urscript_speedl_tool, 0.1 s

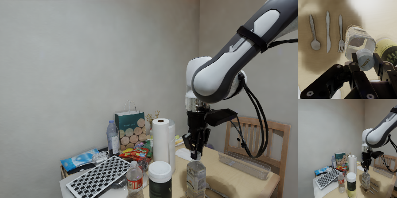R 166 290 501, -2 100 1, -80 -1 -60, 31. Camera 539, -1 15 99, 100 4 0

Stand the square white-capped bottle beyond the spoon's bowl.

speedl(in_tool([-0.096, -0.114, 0.003, 0.00, 0.00, 0.00]), a=5)
rq_move(255)
